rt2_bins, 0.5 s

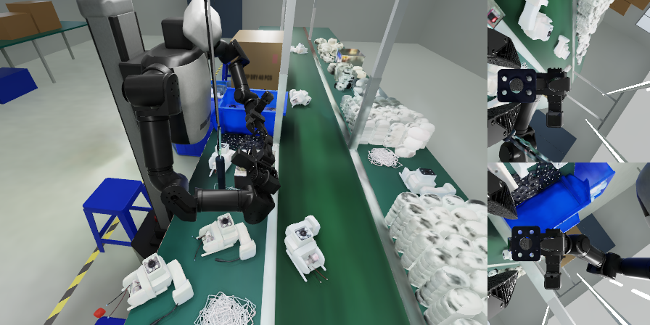R 303 -6 273, -17 98 0, 56 10 82, 65. L 293 42 272, 17 -98 0, -81 -14 57, 44. Camera 347 -840 819, -10 78 -62, 99 13 0

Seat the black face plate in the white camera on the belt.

0 125 141 128 127 129 126 77 128 128 128 128 128 128 151
